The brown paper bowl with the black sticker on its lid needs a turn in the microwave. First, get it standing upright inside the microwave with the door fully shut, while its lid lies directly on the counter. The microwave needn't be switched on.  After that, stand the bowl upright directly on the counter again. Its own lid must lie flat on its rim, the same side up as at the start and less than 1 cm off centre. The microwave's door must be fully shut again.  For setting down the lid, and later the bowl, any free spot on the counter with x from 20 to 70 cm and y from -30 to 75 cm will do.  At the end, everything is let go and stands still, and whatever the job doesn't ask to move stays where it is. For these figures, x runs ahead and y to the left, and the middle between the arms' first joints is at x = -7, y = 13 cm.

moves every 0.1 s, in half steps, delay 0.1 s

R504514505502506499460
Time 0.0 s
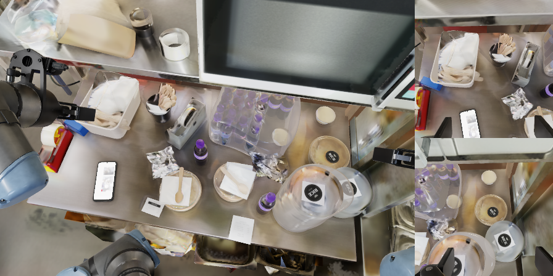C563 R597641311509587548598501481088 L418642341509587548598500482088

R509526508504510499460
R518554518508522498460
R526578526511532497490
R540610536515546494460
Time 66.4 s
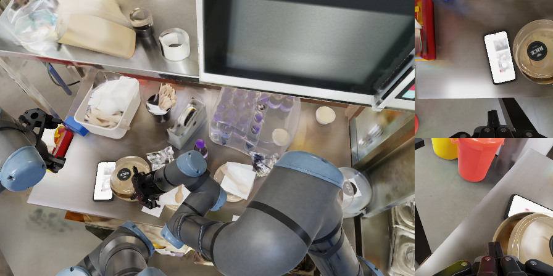C563 R431742316431571488462477589004 L387692323500600503599500483000

R502510501
R502508501
R501506502
R501504502
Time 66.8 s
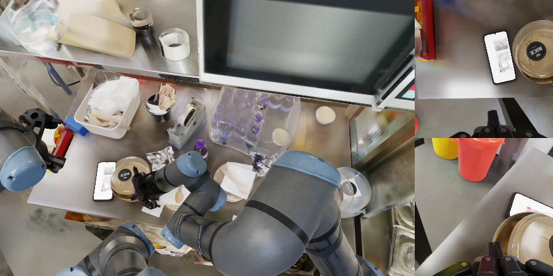C563 R431743316431571488462478590004 L387692323500600503599500483000

R501504502
hold
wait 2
R502502501500500500514
R502500499500500500510
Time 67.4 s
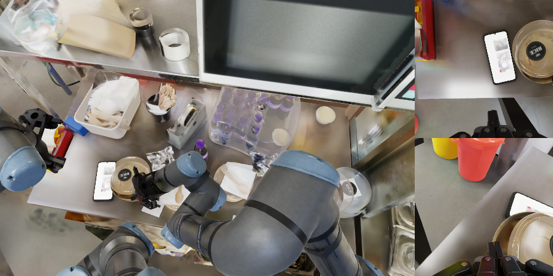C563 R431744316431571488462478590004 L387692323500600503599500483000

R502500499500500500510
R502500499500500500510
hold
hold
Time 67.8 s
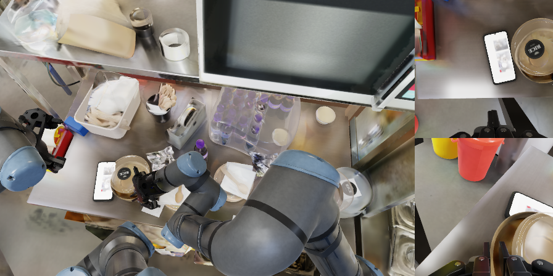C563 R431744316431571488462478590013 L387692323500600503599500483000

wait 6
R500492500
R502486501
R506480500
R509476502
R513464502
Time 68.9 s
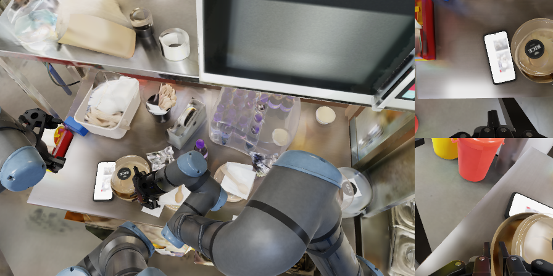C563 R431742316431571488462478590013 L387692323500600503599500483000

R516454504
R513458515505494496500 L510512497502500499514
R509468524511488495500 L517524495502500499508
R507478544522480491500 L533544492501500498508
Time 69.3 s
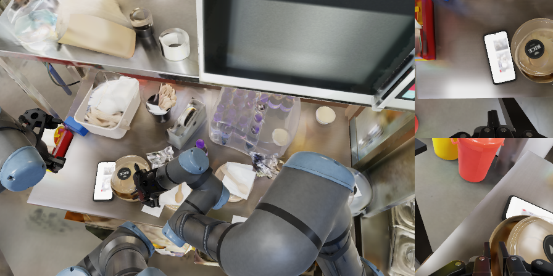C563 R433738317431572488460477589013 L387693323501600503599500483000

R504484561532472488500 L545560491501502496508
R501488581542464485487 L559578487
R497490595550458485487 L569592486501502496500
R494490606557456487487 L578604483500504494500
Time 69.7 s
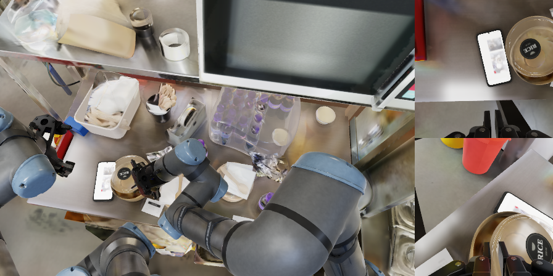C563 R433736325436576490449467579013 L393700322502600503598499482008

R492492613562454490490 L584612481500504494500
R491496617565454495500 L588616480500504494500
R490500620566456499500 L590618479500504494500
R489506622566458505500 L592622479500504494500
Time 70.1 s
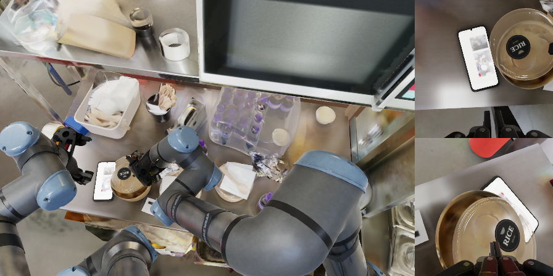C563 R432734338440580499434451558000 L403714320505600503598496481008

R487508623566460510500 L592624479500504494500
R486516613558464514500 L586616481500504494500
R487522602553468517500 L580608480500504494500
R489524583543474517500 L566588484
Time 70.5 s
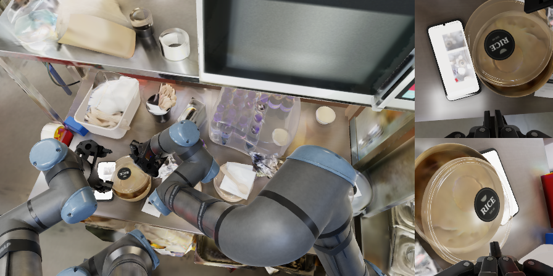C563 R430735352435576509430436531000 L413728317507600504598494479008

R490526566534480515500 L556572485
R494522543522488512500 L539548490
R495516526512492507500 L525530493
R498512515507496504500 L513516496
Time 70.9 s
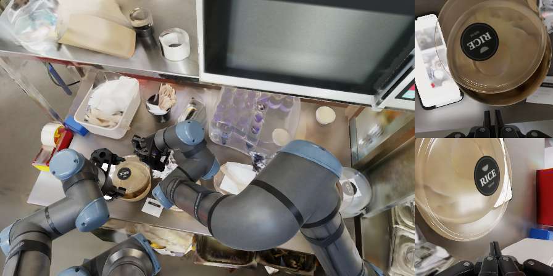C563 R429737359430570513432429517000 L419736316508600504597493478008

R500508508 L508510498
R499506504 L504506499
R501504502 L502504499
hold
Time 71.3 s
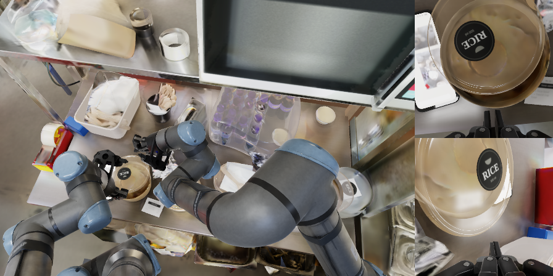C563 R429738360429569514432428515000 L420737316508600504597493478008

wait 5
R497506503 L497506505
R496514507 L497512509
R496524507 L497520509
R497532505 L498526509
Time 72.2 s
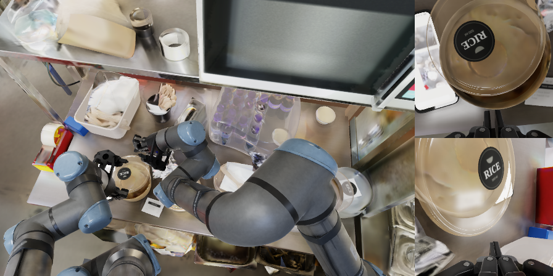C563 R429739361429570514432428515000 L420738316509600503597492478008

R497534503 L500528506
R498534501 L501528504
R498530499 L501522504
R499524496 L502518506
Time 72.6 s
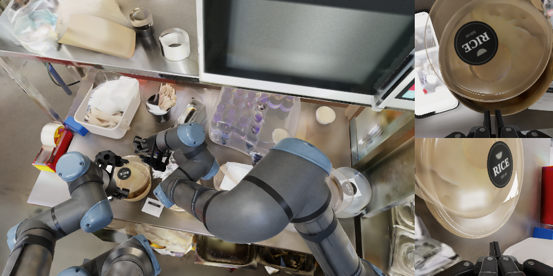C563 R429743361429570514432428515000 L420741317509600503597492478008

R498518494 L502512506
R498512492 L502508506
R498508492 L502506506
R497506490 L502504506
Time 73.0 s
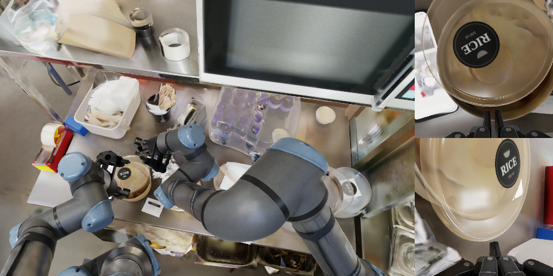C563 R429745361429569514432428515000 L420742318509600503597492478008

R498504492 L502502506
R498502492 L500500506
R498502492 L500498506
R498502492 L500498506
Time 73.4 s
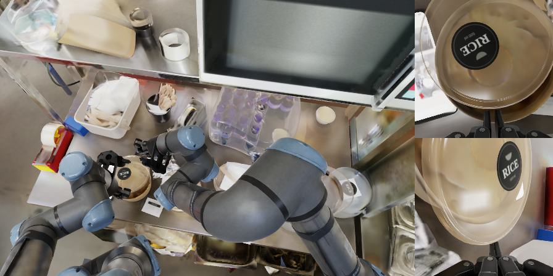C563 R429746360429569514432428515000 L420743318509600503597492478008

R498500492 L500498506
R498500492 L500496506
R498498494 L500496506
R498498494 L500496506
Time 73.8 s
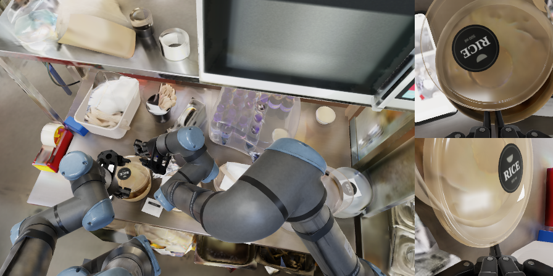C563 R429746360430570514432428516000 L420743318509600503597492478008

R498498494 L499498504
R496498495 L499498504
R496498495 L499498502
R496498495 L499498502
R496498495 L499498502
R496498495 L499498502
R496498495 L499498502
R496498495 L499498504
R496498495 L499498504
R496498495 L499498504
R496498495 L499496504
R496498495 L499496504
R496498495 L499496502
R496494495 L499496504
R496492495 L497494505
R496486495 L497492505
R496480495 L497490505
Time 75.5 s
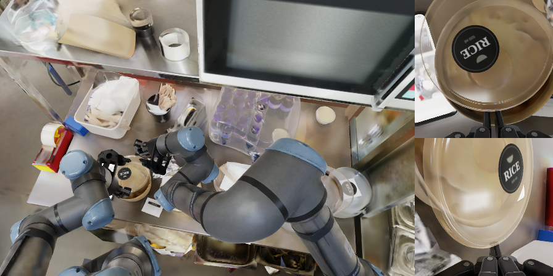C563 R429746360430570515432428516000 L421743319509600503597492478008

R496476495 L497486505
R496472495 L497484505
R496474495 L497482505
R496476495 L497482505
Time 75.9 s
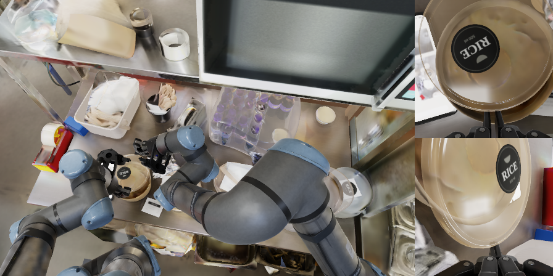C563 R429743360430569515432428516000 L421741319509600503597492478008

R496480495 L497486505
R498486494 L499488504
R498490494 L499492504
R498494494 L499494504
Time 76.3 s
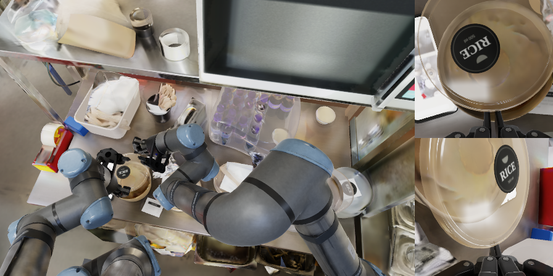C563 R429741360430569515432428516000 L421740319509600503597492478008

R496496495 L497494505
R496498495 L497494505
R496498495 L497494505
R496498495 L497496505
R496498495 L497496505
R496498495 L497496505
R496498495 L497496505
R496498495 L497496505
R496498495 L497496505
R496498495 L497496505
R496498495 L497496505
R492498494 L495494504
R488496493 L491494505
R477494494498496501500 L484492503501496502500
R467492493499492502500 L478490502
R454492493499490502500 L467490502501492502500
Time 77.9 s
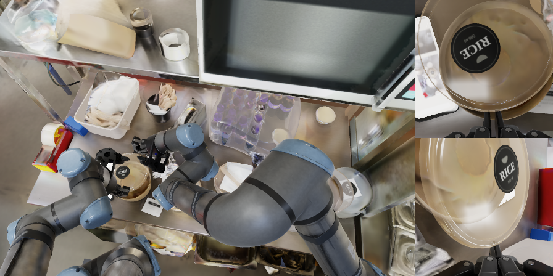C563 R427740360429569514432428515000 L420740318509600503597492479008

R443494492499488502500 L459488502501490502500
R431496492499486502500 L450488500501488502500
R422496492499484502500 L444490500501486502500
R414498492501482502500 L437492500501484502500
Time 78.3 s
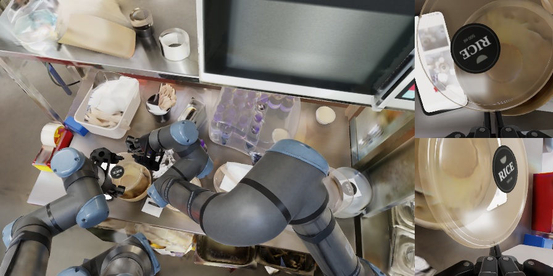C563 R421739359428569511432427512000 L415739318508600502598493483008

R410500491501482502500 L435492501501484502500
R407502490501482502500 L433494499499482502500
R407502490499482502500 L433496499499482502500
R407504490499480502500 L433498499499482502500
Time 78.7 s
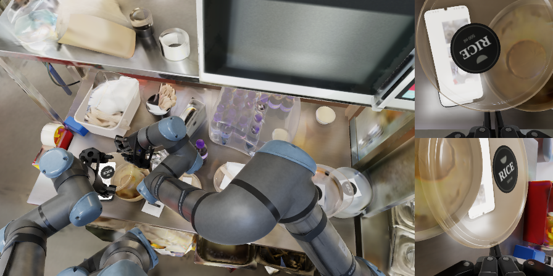C563 R411738359427568506432427507000 L407738318507600502599493490008

R407506490499480502500 L433500499499484502500
R407506488499480502500 L431502500499484504500
R407508490499480502500 L431502500499484504500
R407510488499482502500 L432502502499484504500
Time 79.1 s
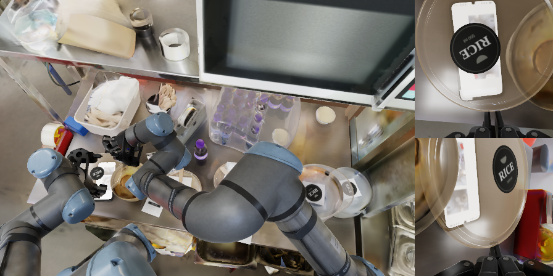C563 R400739359426567501433426502000 L400739317506600502600494497008

R407510488499482502500 L432504502499482504500
R407512488499482502500 L432506502499482504500
R407512488499482502500 L432506502499482502500
R409514488499480502500 L432508502499482502500
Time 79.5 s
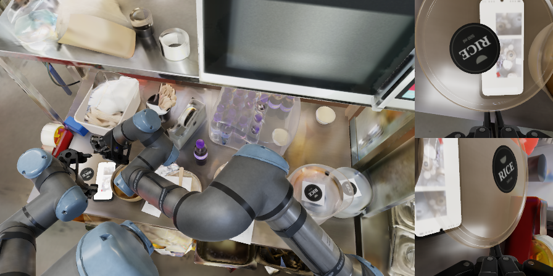C563 R389740359425567495434425498000 L392740317505600501600495504008

R409516488499480502500 L432510502499482502500
R409520488499480502500 L432512502499484504500
R411522487499482502500 L432516502499484504500
R414526486499482502500 L434520501499484504500
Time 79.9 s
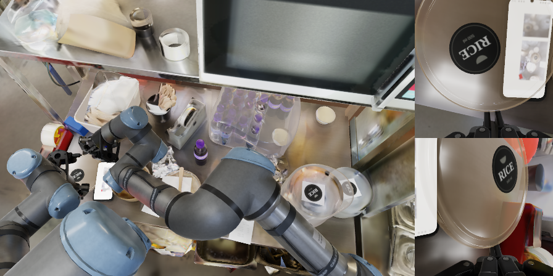C563 R378741358425566490435425493000 L384741317504600500599496512008

R419530487499484502500 L438524502499484504500
R430536488501486502500 L446528501501486502500
R440538487500488500500 L452532502501490502500
R457542488500492500500 L465534502501492502500
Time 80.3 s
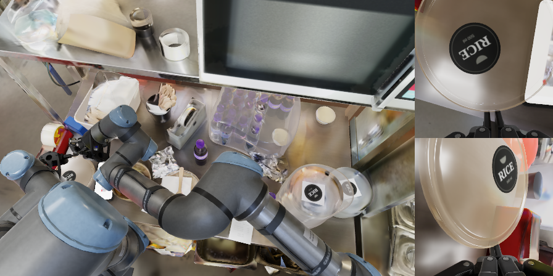C563 R369745357425565485436424489000 L378745316503600500598497518008

R470542490500494500500 L475536501
R483540491 L484532503
R489536491 L490530503
R493526490 L494520502
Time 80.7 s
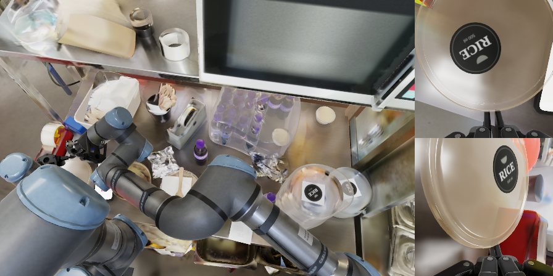C563 R366749357426565484436424488000 L375749316503600500598497520008

R495518491 L497512503
R497512490 L497506503
R497508490 L497502503
R497506490 L497500503
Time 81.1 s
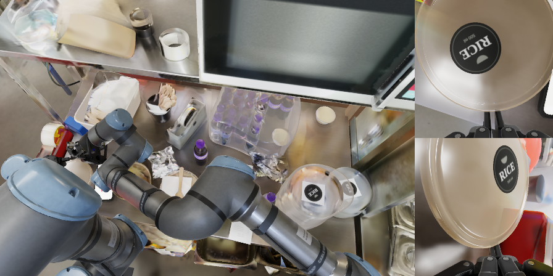C563 R366751357426565484436424488000 L375751316503600500598497520008

R497506490 L497500503
R497506490 L497498503
R497506490 L497498503
R497506490 L497498503
R497506490 L497498503
R497506490 L497498503
R497506490 L497498503
R497506490 L497498503
R497510490 L497504503
R497516490 L497510503
R497522490 L497518503
R497524490 L497524503
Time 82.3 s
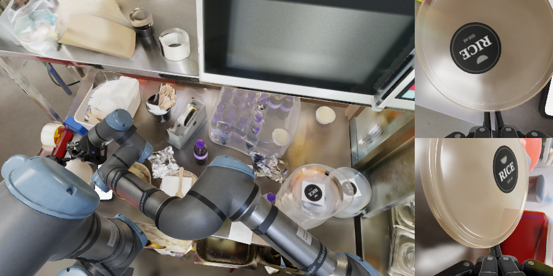C563 R366751357426565484436424488000 L375752316503600500598497520008

R495524491 L497526503
R495524491 L497524503
R495520491 L497520503
R495518491 L497516503
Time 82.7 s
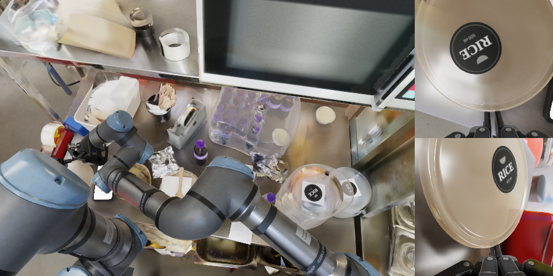C563 R366754357426565484436424488000 L375755316503600500598498520008

R496514495 L498510501
R495510497 L499506496
R496508499 L498504494
R497506503 L500502492
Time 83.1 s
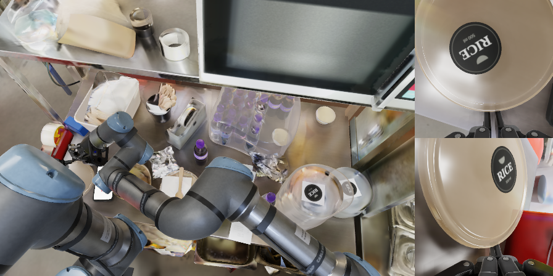C563 R366755357426565484436424488000 L375756316502600500598498520008

R496504507 L501500489
R497504509 L503500489
R498504509 L502500491
R500504508 L500502494
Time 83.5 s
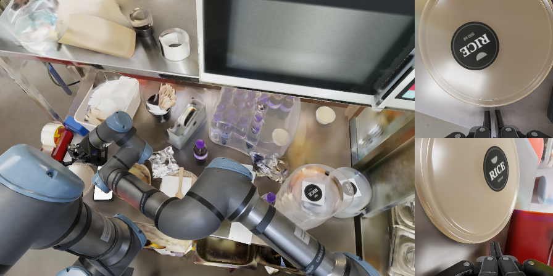C563 R365755357426565483436424487000 L375756315502600500598498520008

R502504506 L501502496
R501504504 L499504498
R501506502
R501506502 L502504499
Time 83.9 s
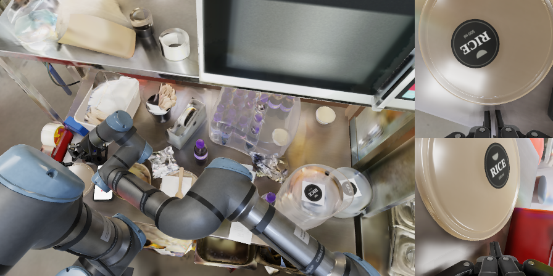C563 R365756358426565483436424487000 L375756315502600500598498520008

R500504500 L502504499
R500504500 L502504499
hold
hold
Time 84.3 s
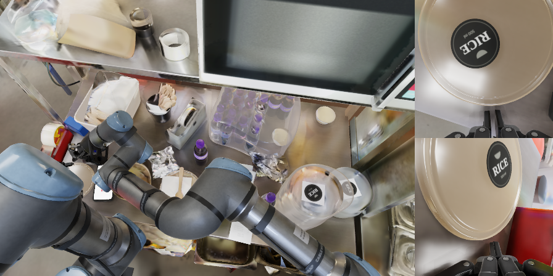C563 R365756358426565483436424487000 L375757315502600500598498520008

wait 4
R501502498 L499502498
R501502498
R501504498 L500504500
R500502500
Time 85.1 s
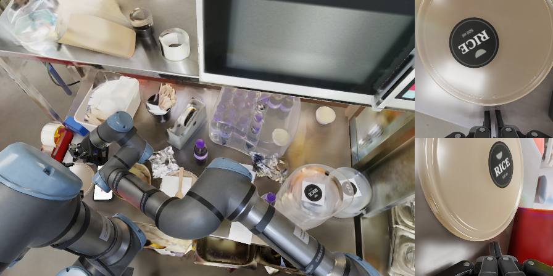C563 R365757358426565483436424487000 L375757315502600500598498520008

R500504500 L498504501
hold
hold
R500500500 L500500500
